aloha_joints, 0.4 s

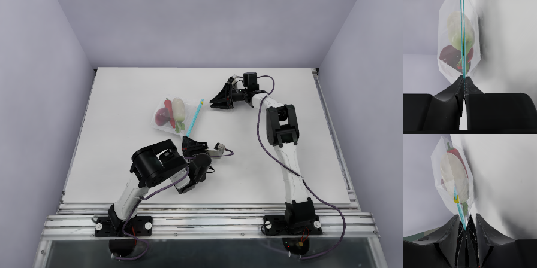R joints 11 158 123 -5 -68 58, 532 -32 42, 11 96 -25, -13 -24 -96, 24. L joints -57 125 39 70 -61 64, 340 85 51, 99 8 -14, -12 -22 -97, 3. Camera -170 29 967, 50 -1 -86, -1 -100 0
[-0.993, 2.175, 0.678, 1.219, -1.056, 1.124, 0.03, 0.188, 2.755, 2.148, -0.088, -1.179, 1.015, 0.27]

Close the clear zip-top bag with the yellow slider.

[-0.993, 2.175, 0.678, 1.220, -1.057, 1.124, 0.00, 0.228, 2.751, 2.167, -0.010, -1.122, 1.085, 0.27]
